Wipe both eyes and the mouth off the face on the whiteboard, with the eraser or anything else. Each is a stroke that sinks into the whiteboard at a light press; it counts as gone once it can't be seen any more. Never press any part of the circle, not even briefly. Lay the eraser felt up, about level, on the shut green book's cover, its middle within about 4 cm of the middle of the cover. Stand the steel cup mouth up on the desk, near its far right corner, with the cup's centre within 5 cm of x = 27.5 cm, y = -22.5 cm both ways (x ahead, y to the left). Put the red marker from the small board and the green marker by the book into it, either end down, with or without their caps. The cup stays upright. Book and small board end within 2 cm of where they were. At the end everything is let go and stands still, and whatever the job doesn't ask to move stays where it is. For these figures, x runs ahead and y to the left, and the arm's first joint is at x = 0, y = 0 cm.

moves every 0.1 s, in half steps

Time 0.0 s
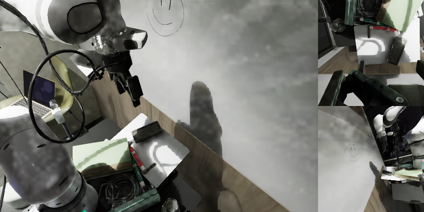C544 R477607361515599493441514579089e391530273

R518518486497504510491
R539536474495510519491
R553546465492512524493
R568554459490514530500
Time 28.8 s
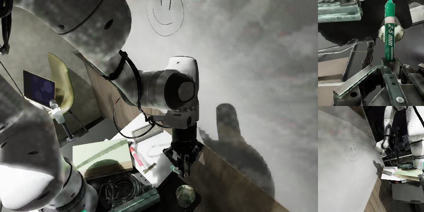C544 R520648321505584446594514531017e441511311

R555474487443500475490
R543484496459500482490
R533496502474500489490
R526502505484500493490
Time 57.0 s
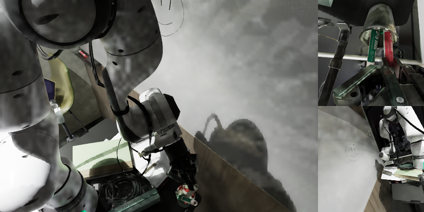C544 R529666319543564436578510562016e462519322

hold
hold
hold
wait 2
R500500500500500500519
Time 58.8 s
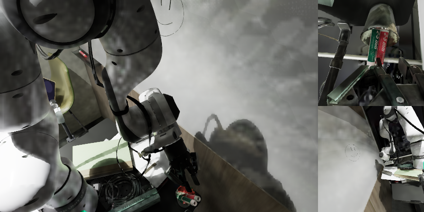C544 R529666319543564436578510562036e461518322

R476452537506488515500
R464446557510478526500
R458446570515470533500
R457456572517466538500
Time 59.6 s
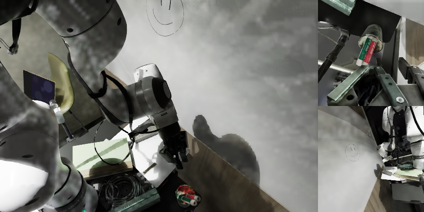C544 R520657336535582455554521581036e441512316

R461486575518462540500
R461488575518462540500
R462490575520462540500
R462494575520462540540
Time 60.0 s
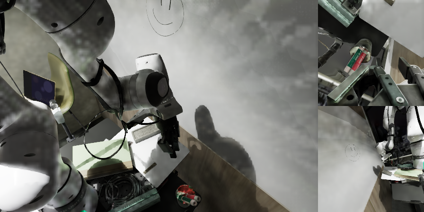C544 R514655346524591466535524590037e436511314

R462496573520462540540
R460498574520462540539
R461500575522462539530
R463502577521462537521
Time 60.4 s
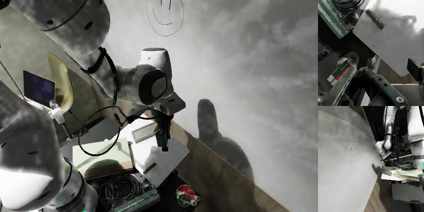C544 R506655355510597477514521597069e435511313

R464502578521462537513
R464506578519462538500
R461510577518462540500
R461516575516462541500
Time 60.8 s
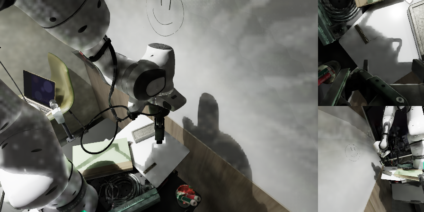C544 R498656365496599488493512599078e436511314

R461520575517464543500
R464520572514466542500
R470520567513470538500
R476518561510474532500
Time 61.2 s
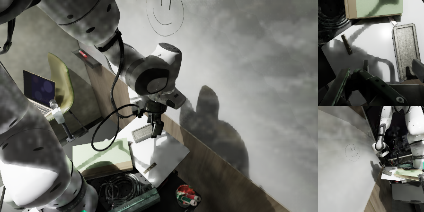C544 R491657373480598492476503597078e441512318

R488514546509482522500
R492512540507484519500
R492510535507486519500
R490506536507488517500
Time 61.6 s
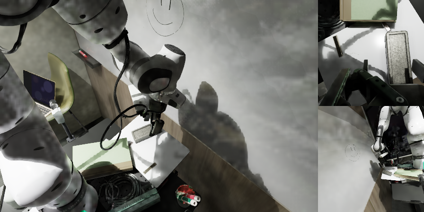C544 R489659376473596493469498595078e444513321

R493506537507490517500
R492506535506490515500
R492506535506490515500
R492508535506490515500
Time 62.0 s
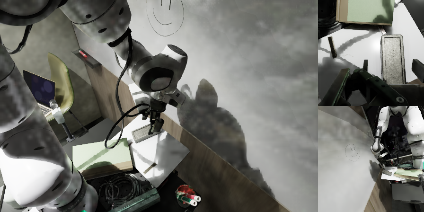C544 R487659379469595493465495593078e446514323

R495506532505492513500
R498506529504494511500
R502504523504496509500
R504504522503498507500
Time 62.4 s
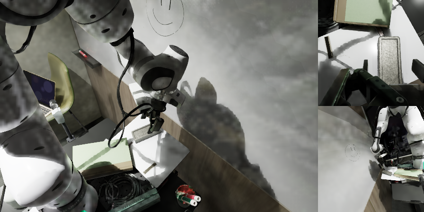C544 R486660380467594493463493592078e447514324

R504502520505500507500
R504502520504500505500
R504502516
R504502509
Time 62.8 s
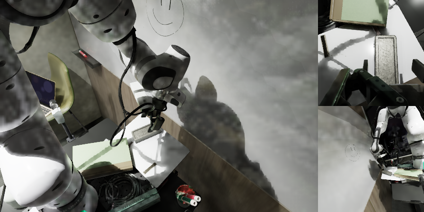C544 R486660382465593495463491592078e448515325

R502502506
hold
hold
hold
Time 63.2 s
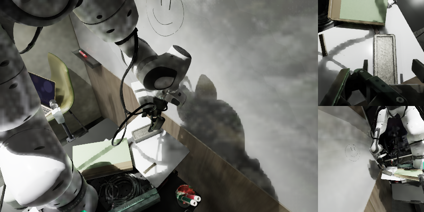C544 R486660383464593495463491592078e449515326

hold
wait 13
R499500496
hold
hold
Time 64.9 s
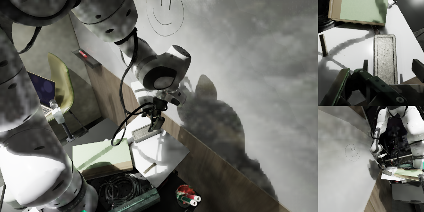C544 R486660382464593495463491592078e449515326

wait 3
R503522503497500508500
R507538506493500516500
R508552510493500520500
R513558516493500522500
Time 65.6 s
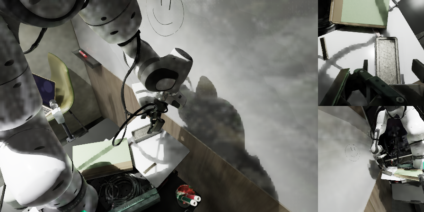C544 R485663382460591493463491593078e452516328

R515552518495500519500
R515548518497500514500
R515540518499500509500
R515534516500500506500
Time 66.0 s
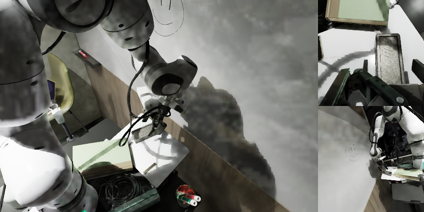C544 R486668382455589491464492593078e458520333

R514530514
R514530514
R514532514
R514532514
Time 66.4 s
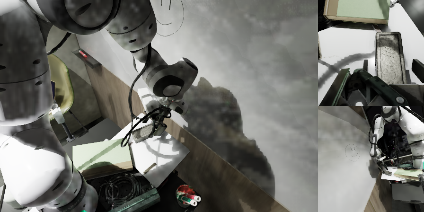C544 R486670383454588490464492593078e460521334

R514528514
R516524513
R516520513
R516518513
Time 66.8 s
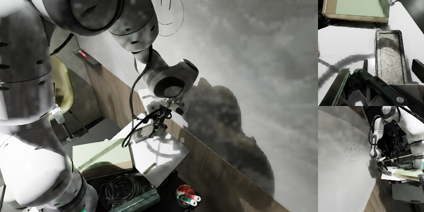C544 R487672383454588490464491593078e461522336

R513516512
R507514508
R502508506
R498502505
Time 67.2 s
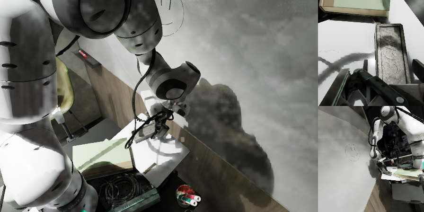C544 R488674384454588491464490593078e464524337

R497498503
R498496501
R497496499
R499496498
R499496496
R499496496
R499496498
R499496498
R499496498
R499496498
R497496499
R497496497
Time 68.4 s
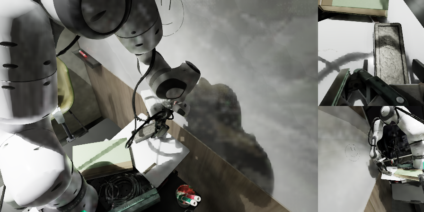C544 R488674385454588491464490593078e464524337

R497498497
R496500495
R497500497
hold
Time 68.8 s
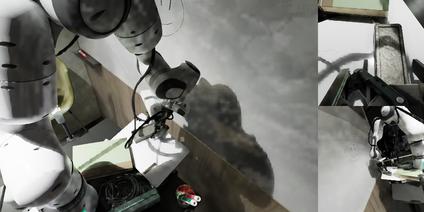C544 R488673385454588491464490593078e463523337

hold
hold
hold
R500500500498500501460
R500500500498500501460
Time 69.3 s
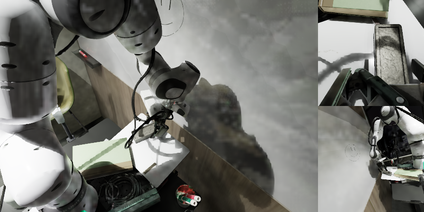C544 R488673384454588491464490593070e463523337

R500500500498500501460
R500500500498500501460
R500500500498500501460
R500500500498500501460
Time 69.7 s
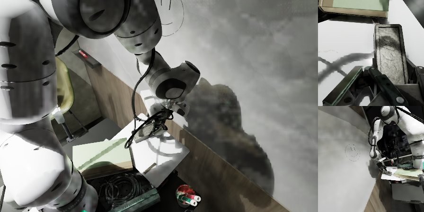C544 R488673384454588491464490593050e463523337

R500500500498500501460
R500500500498500501460
hold
hold
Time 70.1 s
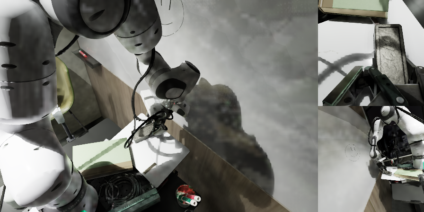C544 R488673384454588491464490593050e463523337

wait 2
R501454504501498497490
R503408507503498497490
R506370528514500486490
R510350543524500474490
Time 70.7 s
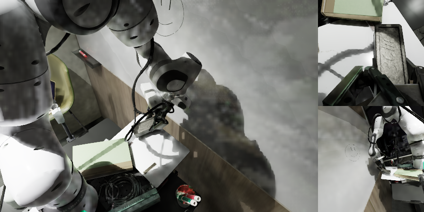C544 R489663388455589493464489593050e458520332

R506348555532500466490
R495356560538502464490
R492366561541502463490
R497376563542504460490
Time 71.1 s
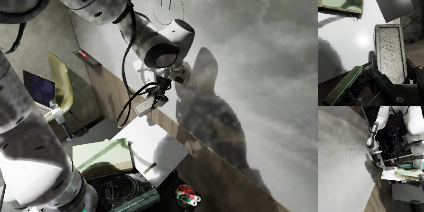C544 R491641399471595509461480590050e441513320

R500380562544502459490
R503382563544502459490
R505382562544502459490
R507384562544502459490
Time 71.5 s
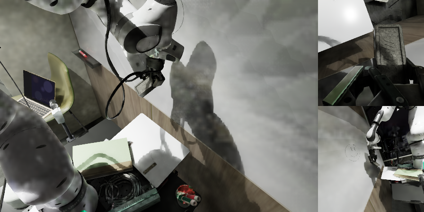C544 R492622410490595528457470585050e428511310

R508384559544500459490
R510384558544500457490
R512384558544500457490
R512386558544498457490
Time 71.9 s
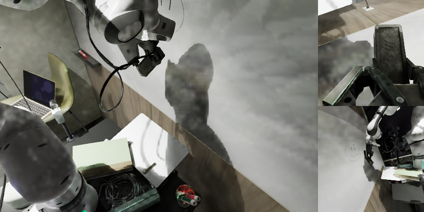C544 R492604421508588548451462578050e420512302

R514386557544498457490
R515388556542498458490
R517388556542500458490
R518388557539500457490
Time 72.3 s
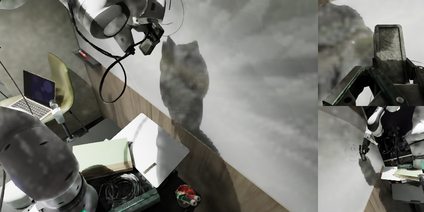C544 R493585432524572565443456570050e417512298

R520388557539500457490
R521386559539500457490
R520420540528500468490
R522458524515500479490
